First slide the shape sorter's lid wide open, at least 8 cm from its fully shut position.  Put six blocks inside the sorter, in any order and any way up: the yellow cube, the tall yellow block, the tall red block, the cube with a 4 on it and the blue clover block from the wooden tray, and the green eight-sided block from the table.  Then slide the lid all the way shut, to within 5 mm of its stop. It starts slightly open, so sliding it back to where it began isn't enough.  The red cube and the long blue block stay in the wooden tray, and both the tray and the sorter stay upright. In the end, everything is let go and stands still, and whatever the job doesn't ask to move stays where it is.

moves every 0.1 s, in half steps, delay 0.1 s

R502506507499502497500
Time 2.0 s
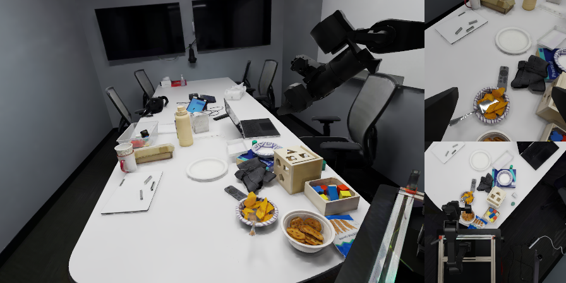C525 R549547397445565552569501572087

R508522530492508493500
R521546560484516484500
R536568585477524479500
R552590601471530475500
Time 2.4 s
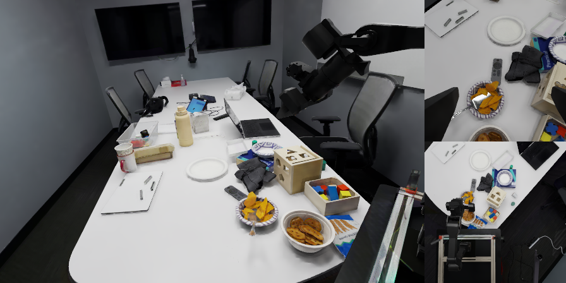C525 R552553405454573550575501567086

R571604607465534473500
R589618603460536474500
R603624593457536477500
R608622578459534479500
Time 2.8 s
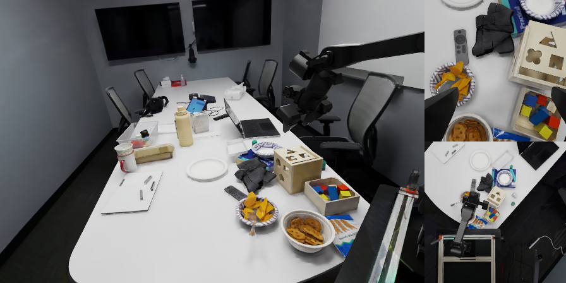C525 R567575425480591537588501547086

R609612559461530484500
R596596540466526488500
R576574524475520493500
R545544511484512497500
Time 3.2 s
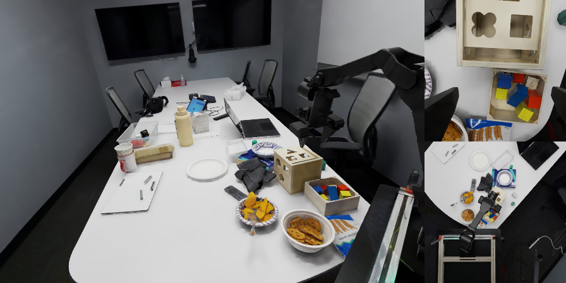C525 R588597436495599514596500528086

R517516506494504498500
hold
hold
hold
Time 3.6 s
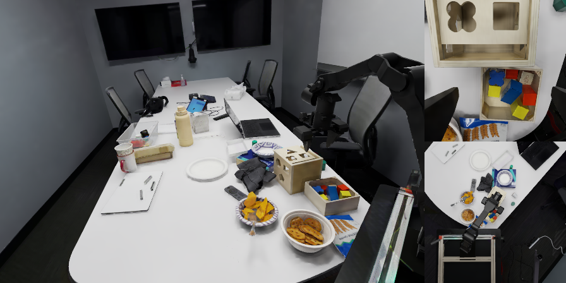C525 R591601437497599510597501524086

hold
R497508508498500499464
R492520512494500498464
R489524513491500497478
R489524513491500497500
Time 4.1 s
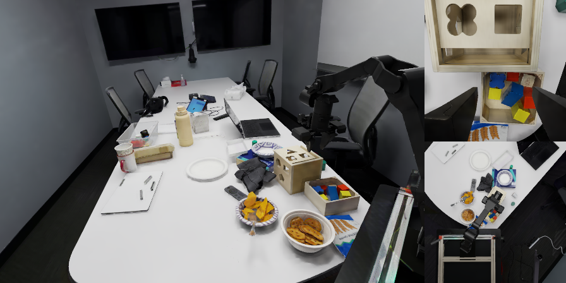C525 R590603438497600507597501525047

R490524516492500499506
R490524516492500499500
R491524514491500497500
R491522514492500497500
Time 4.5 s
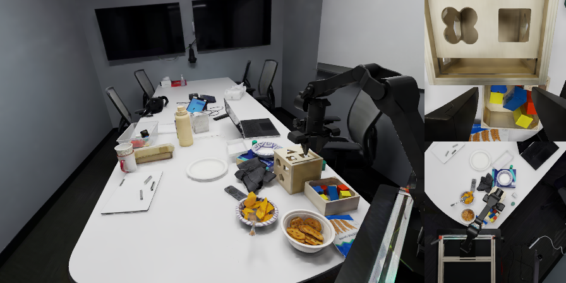C525 R589608441499600501597501525049

R492522512492500497500
R492524512492500497500
R493518508494500498500
R496520505
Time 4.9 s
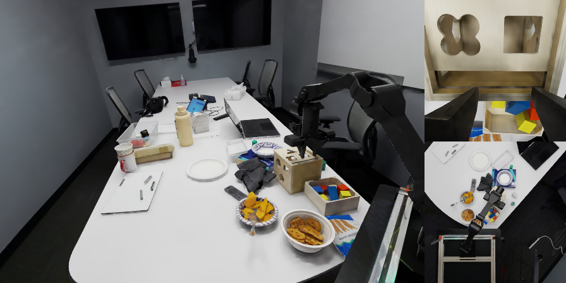C525 R587612443501600496597500525049

R499524504
R501524503
R500516500
R501510498
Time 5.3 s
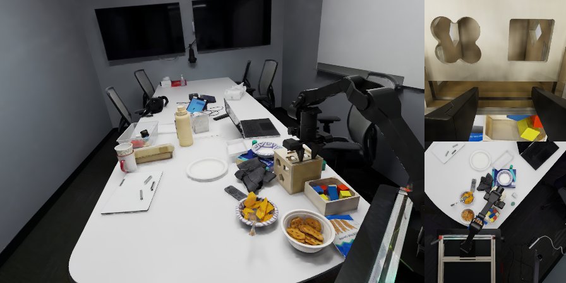C525 R586617444501600495597500525049

R500508500
R502508501
R498508506
R497510508
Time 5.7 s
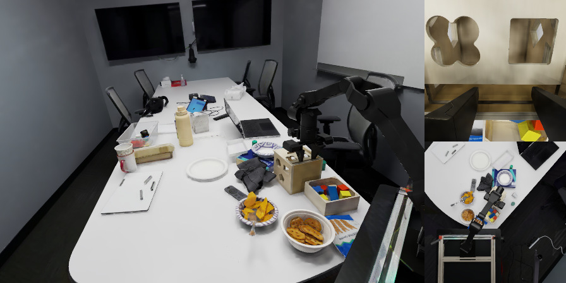C525 R586618444501600495597500525049

R496506518502500501500
R495500526506500502500
R491500531509500503500
R494500530509500503500
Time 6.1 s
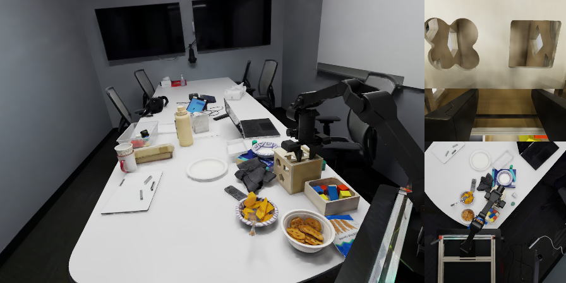C525 R585619448500600497597500525049

R493498532510500501500
R494500530508500501500
R491500531509500503500
R492498529509500503500
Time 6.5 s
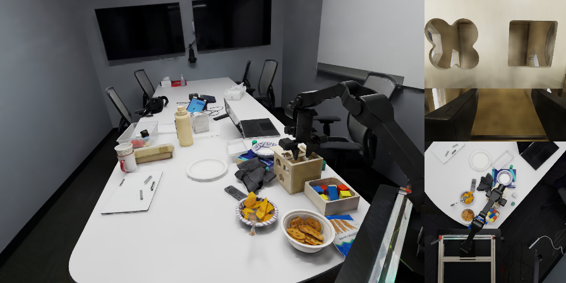C525 R584619454499600504597500525049

R492498529509500503500
R494498530508500501500
R493498532510500501500
R491498531509500503500
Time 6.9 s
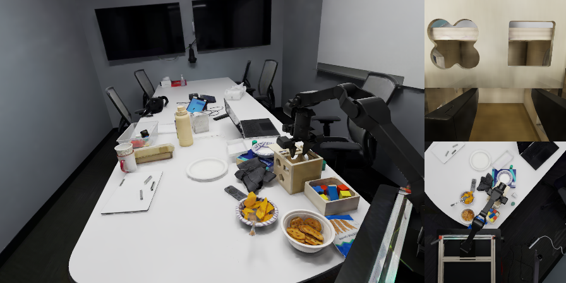C525 R582619459497599510597500525049

R492498529509500503500
R495500520
R500498506
R501496498
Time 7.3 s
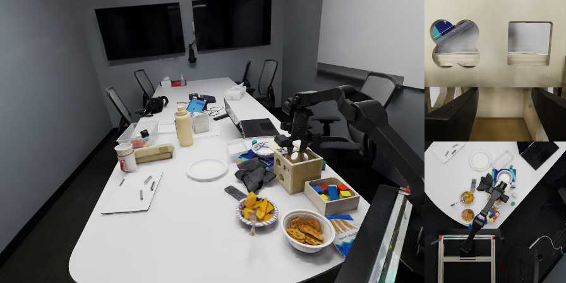C525 R581619464496599515597500525049

R503486497
R504476499502498501500
R506470502
R504478501
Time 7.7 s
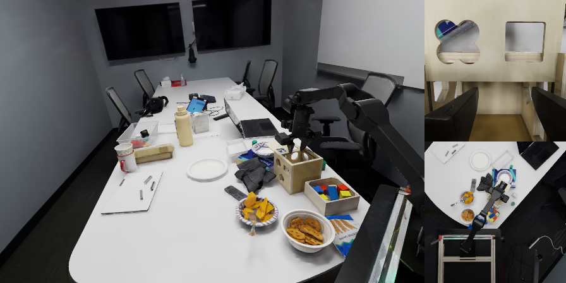C525 R582616464496599516597500525049

R506480502503496503500
R511478504505494504500
R513474505505492504500
R514474503505494504500
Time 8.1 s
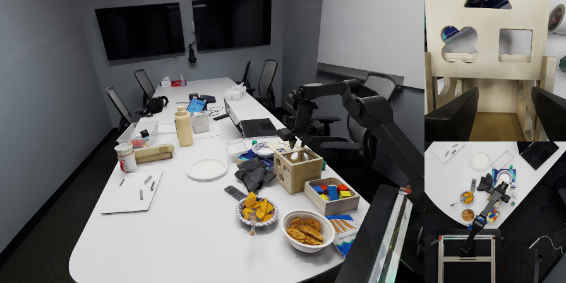C525 R584611465493598518596501528049

R511472504505494504500
R513474505505492504500
R513472505505492504500
R513476505505494504500
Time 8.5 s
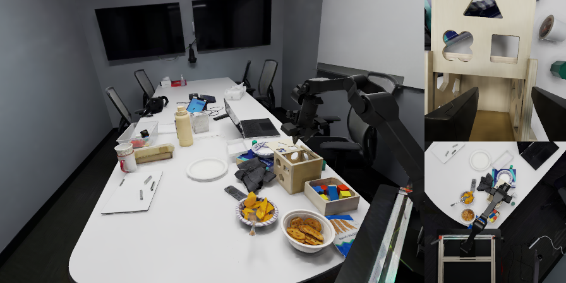C525 R586606466490597521594503533049

R511476504505494504500
R511474504505492504500
R511474504505492504500
R514474503505494504500
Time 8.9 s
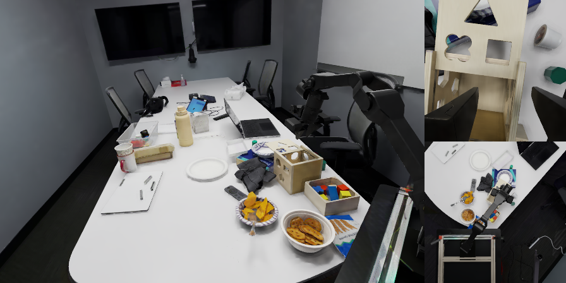C525 R589601467486596523593504537049

R513472505505494504500
R511476504506494502500
R508486503
R502496501
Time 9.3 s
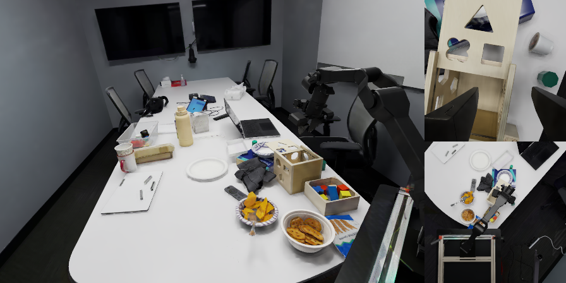C525 R591596468483595526591505541049

hold
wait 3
R531538519497506501500
R602628554496520501500
R668704565496532501500
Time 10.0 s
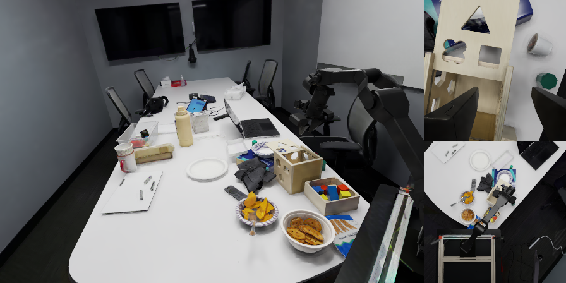C525 R595601470483595526592506539049

R653686541496526501500
R574590513498512499500
R511514506
R493494502
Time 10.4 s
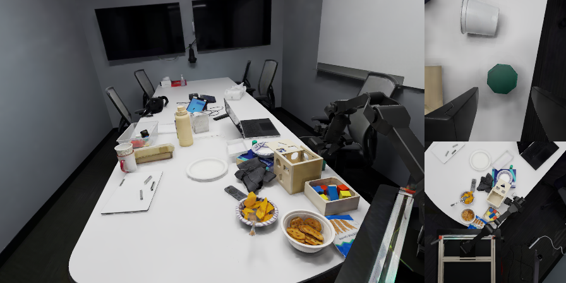C525 R618630477487596526597506525049

hold
R504502499
hold
hold
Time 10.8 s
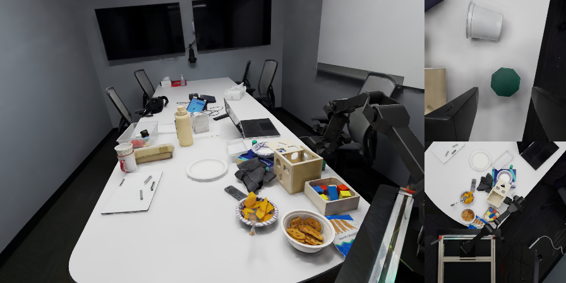C525 R618629477487596526597506525049

hold
R499510502499500502500
R500524500497502501500
R501528503497502501500
R502530501497504501500
R502530501
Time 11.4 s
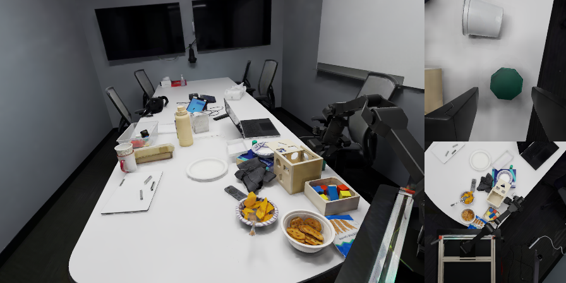C525 R618634477487596525597507524049

R502532501497502503500
R504532501
R501528503497502501500
R500520500
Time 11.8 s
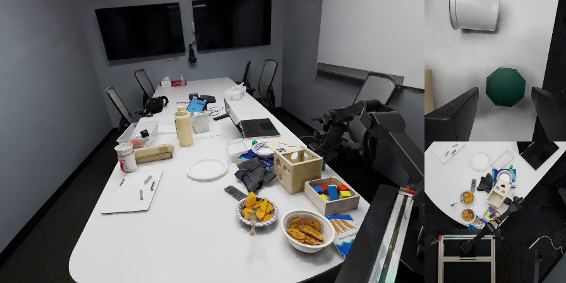C525 R618640477486596524597509523049

R499512502
R502506501
R502504501
R500502500500502500480
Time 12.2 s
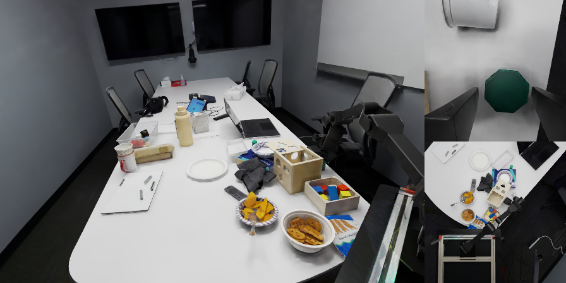C525 R618642477486596523597509522049

R500500500500502500480
R500502500500500500492
R502500501500500500495
R501500498500500500495
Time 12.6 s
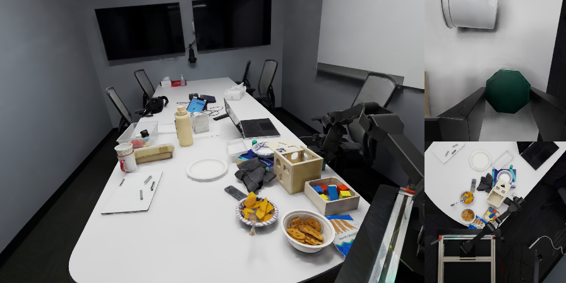C525 R618642477486596523597509521035

R500500500500500500495
R500488500500500500505
R501476498503500499500
R501470498
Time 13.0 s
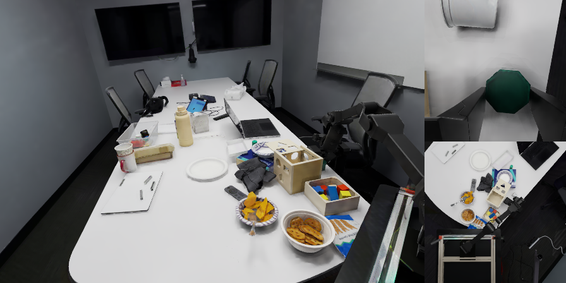C525 R618641477486596523597509521035

R501468498503500497500
R501468498
R499470497503500497500
R498468499
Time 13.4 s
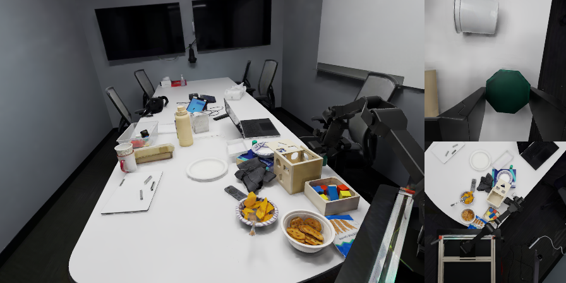C525 R618635477488596525597507521035

R501470498503500497500
R500482500
R501482498503498497500
R500474500
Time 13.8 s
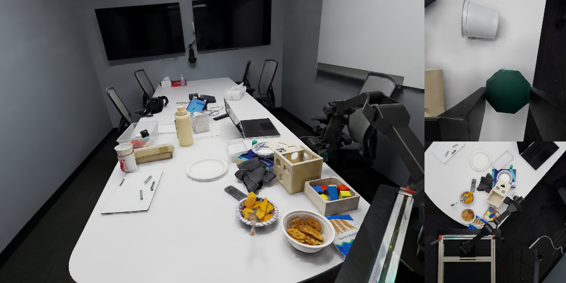C525 R618630477490596527598504522035

R499470497503500497500
R500468500
R499470497501500496500
R499468497
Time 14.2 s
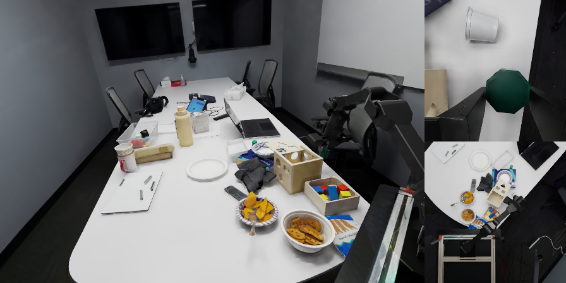C525 R618625477491595529597502522035

R501468498503500497500
R500468500503500497500
R500480500
R500480500503500497500
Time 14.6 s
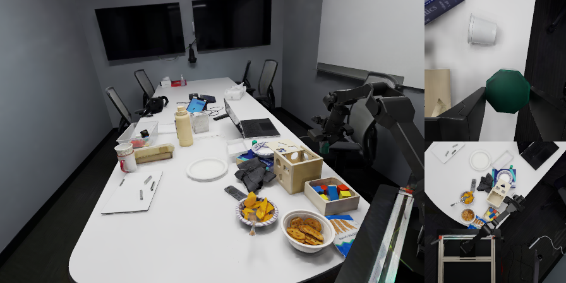C525 R618619476493595530597500522035

R500474500
R501470498503500497500
R501468498503500497500
R501470498501500496500
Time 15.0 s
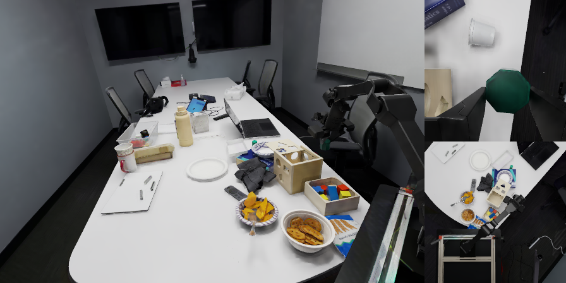C525 R619614476495595531597498522035

R501470498501500496500
R499468497503498497500
R501468498503500497500
R500480500
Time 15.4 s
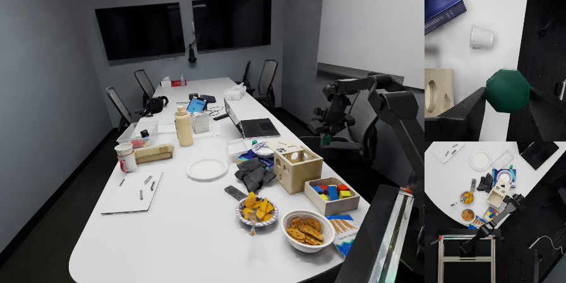C525 R618608476497594533597495523035

R498482499501500496500
R498476499
R501470498503500497500
R500470500
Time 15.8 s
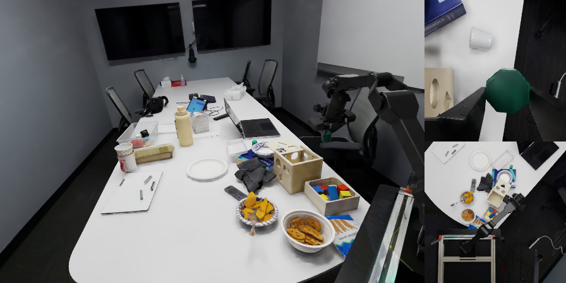C525 R618604476499594533597493523035

R500484500
R500494500
hold
hold
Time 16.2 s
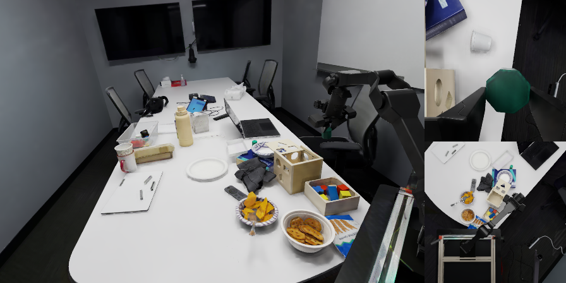C525 R618601476500594534597492523035

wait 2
R474502489494498500500
R412512455479498505500
R347516409463498508500
R321518374452500504500
R346510370454500499500
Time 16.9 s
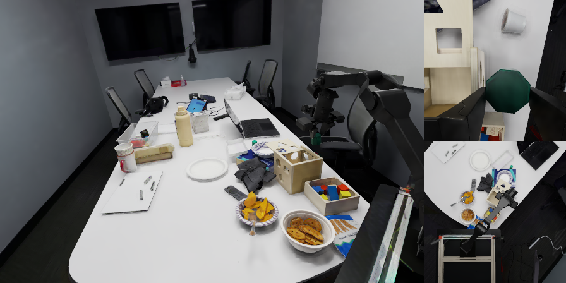C525 R598603463497598517597498525035

R403500407470500496500
R463498460488502498500
R496500492
hold
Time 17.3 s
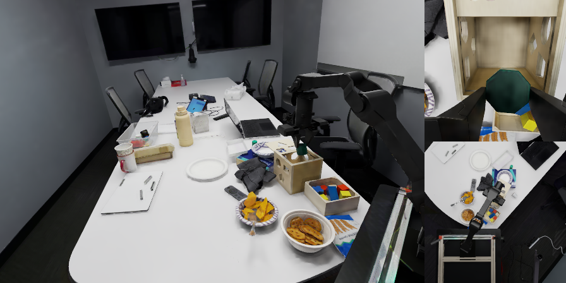C525 R581603448499600500597501524035

hold
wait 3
R498512499
R500524500
R500530500
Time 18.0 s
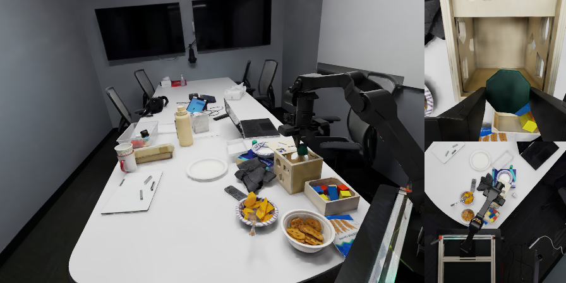C525 R582604448499600500597501524035

R499530502
R499530502
R500532500
R500532500
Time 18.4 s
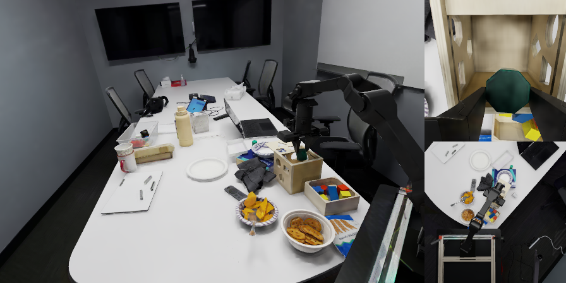C525 R582610448499600500597501524035

R499532502
R500520500
R500520500
R500524500
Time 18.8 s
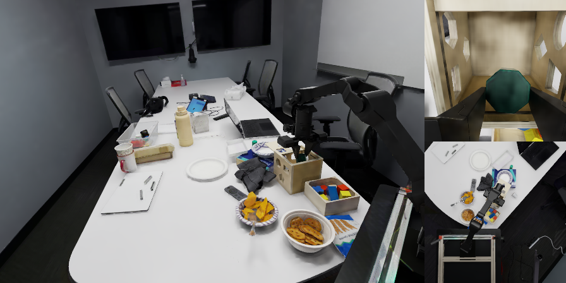C525 R582615448499600500597501524035

R500530500
R500532500
R500532500
R500532500
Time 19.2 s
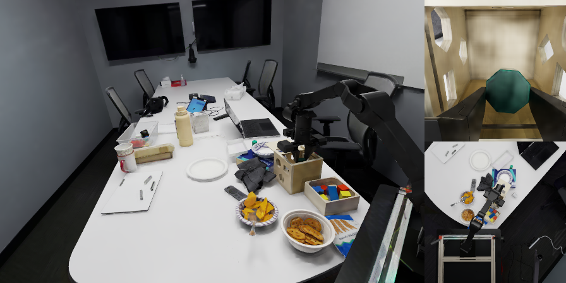C525 R582620448499600500597501524035

R500532500
R500532500
R500532500
R500532500
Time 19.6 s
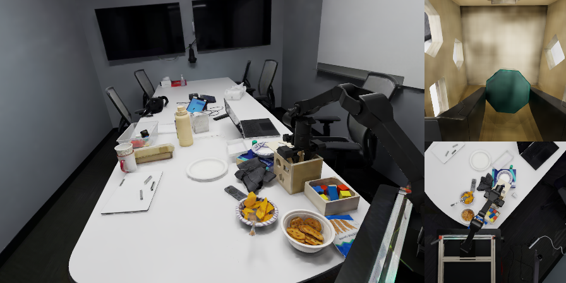C525 R582626448499600500597501524035

R500530500
R500518500
R500510500
R500508500
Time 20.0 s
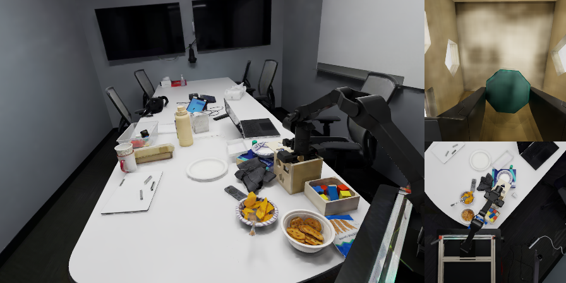C525 R582631448499600500597501524035

R500508500
R501508498
R500504500499500502514
R498502499499500502508
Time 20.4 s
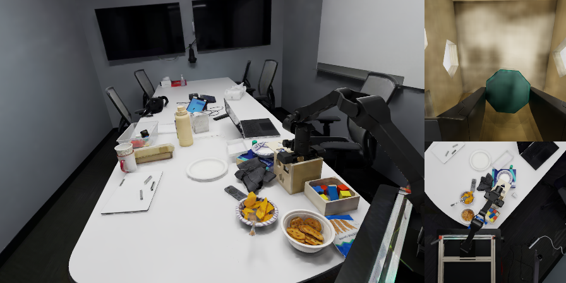C525 R582632448499600500597501524037

hold
R500502500500500500495
R500502500500498500505
hold
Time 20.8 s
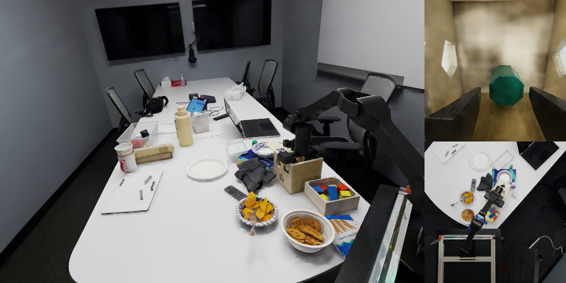C525 R582632448499600500597501524044

hold
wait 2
R500488500
R500474500
R500468500
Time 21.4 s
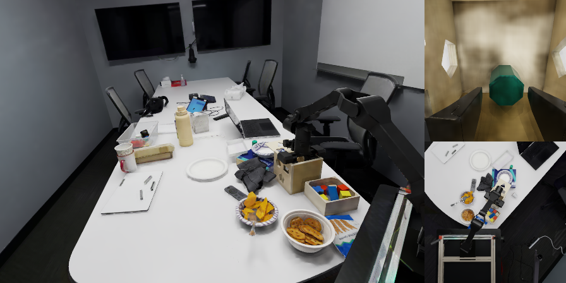C525 R582631448499600500597501524042

R499472502
R500472500
R500470500
R500468500
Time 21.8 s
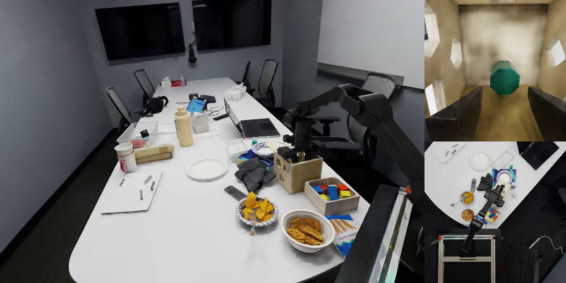C525 R582626448499600500597501524042

R500468500
R500468500
R500468500
R499468502
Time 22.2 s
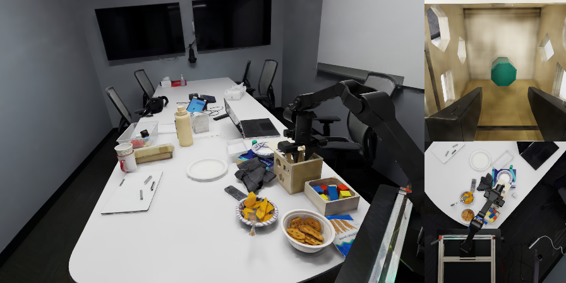C525 R582620448499600500597501524042

R500468500
R500474500
R500476500
R500486500
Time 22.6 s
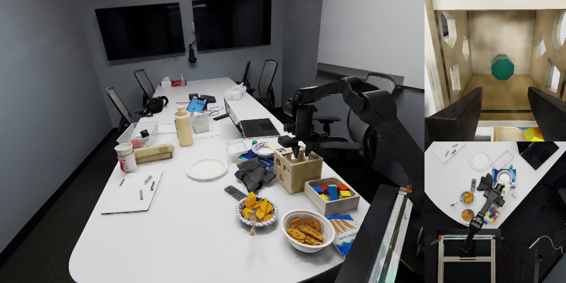C525 R582614448499600500597501524042

R500494500
hold
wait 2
R503498497498502499500
R517494489498506499500
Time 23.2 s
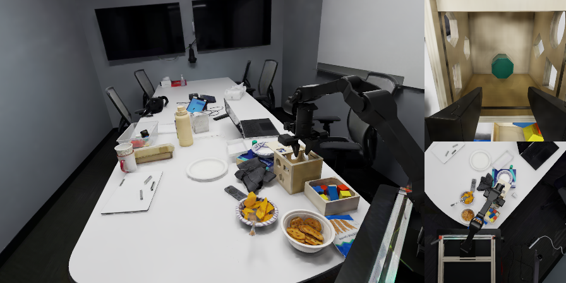C525 R582613448499600500597501524042

R532486475499512497500
R549482462499518496500
R556480448498522495500
R563482435498526495500
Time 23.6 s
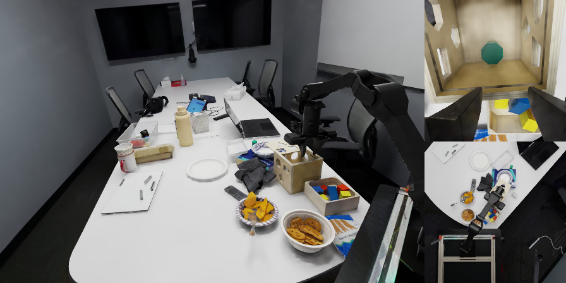C525 R589610442500600498599500516042

R567486424498526495500
R564490419498526495500
R559494417498526495500
R552498418498524495500
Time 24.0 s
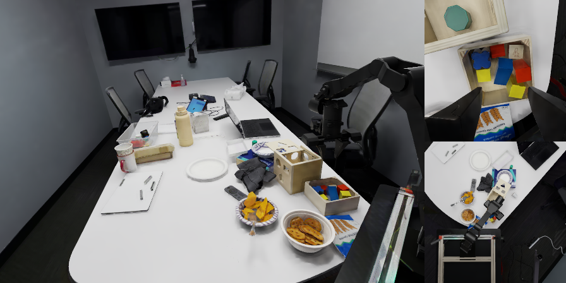C525 R601607427503600496600496498042

R542502428498520495500
R530502445499514497500
R516502465501510498500
R507500486
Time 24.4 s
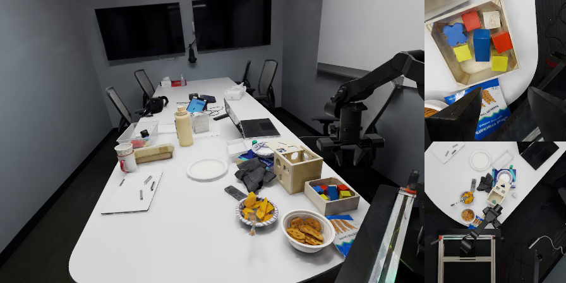C525 R609607414505600494599494486042

hold
hold
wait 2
R501514503
R500548506502496501500
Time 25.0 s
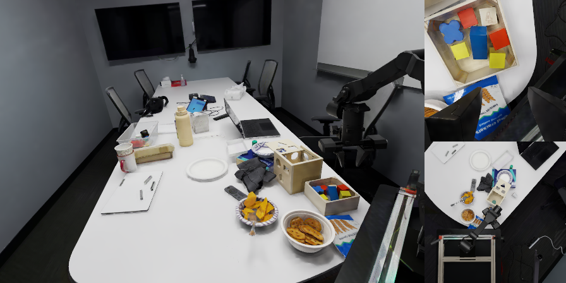C525 R609607413506600495598494484042

R499586508502492501500
R501606503502492501500
R499598497502492501500
R500566494
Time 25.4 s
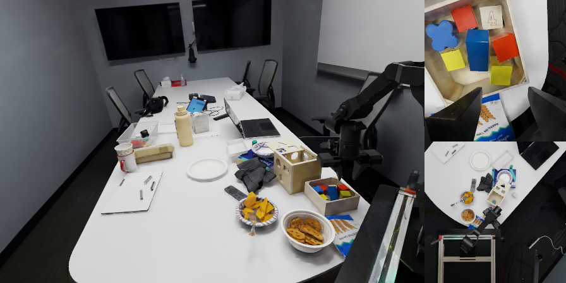C525 R610623414505600497599494488042

R501528498
R499506502
hold
hold
